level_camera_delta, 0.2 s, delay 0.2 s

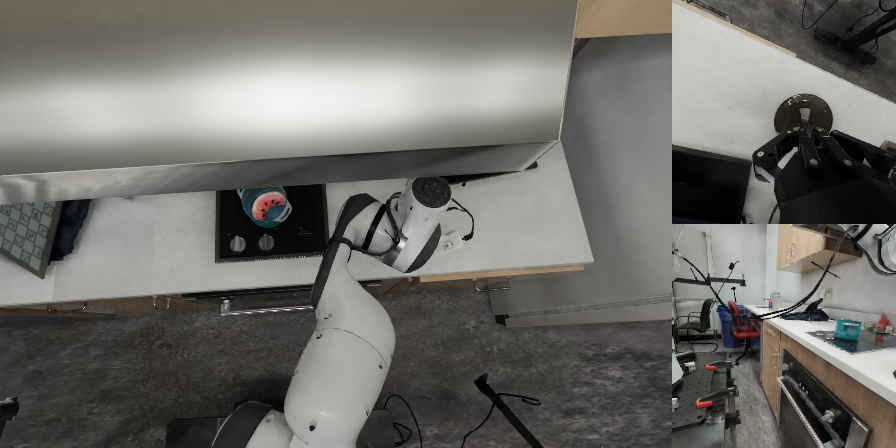R 164 928 225, 0 100 0, -90 -1 -45, 11. Camera 953, 0 96 27, 100 0 0

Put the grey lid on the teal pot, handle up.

R490439503500510500489
